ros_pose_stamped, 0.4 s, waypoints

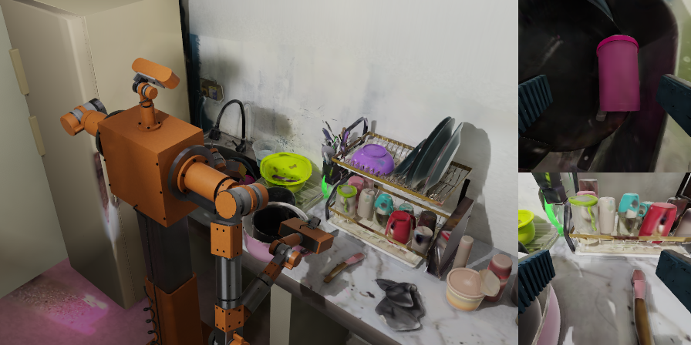R 385 -383 309, 94 1 -34, 1 -100 1, 88. L 570 217 154, 59 18 -79, 35 -94 5, 88. Camera -777 -1076 1451, 63 53 -56, 65 -76 0
right_pose: {position: {x: 0.3846, y: -0.3828, z: 0.3086}, orientation: {x: 0.818, y: 0.010, z: 0.575, w: 0.002}}
right_gripper: {position: 0.0880}
left_pose: {position: {x: 0.5703, y: 0.2166, z: 0.1545}, orientation: {x: -0.929, y: -0.176, z: -0.323, w: 0.037}}
left_gripper: {position: 0.0880}

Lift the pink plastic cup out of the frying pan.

right_pose: {position: {x: 0.3847, y: -0.3828, z: 0.3085}, orientation: {x: 0.818, y: 0.010, z: 0.575, w: 0.002}}
left_pose: {position: {x: 0.6012, y: 0.2024, z: 0.1052}, orientation: {x: -0.966, y: -0.179, z: -0.186, w: -0.004}}
left_gripper: {position: 0.0808}
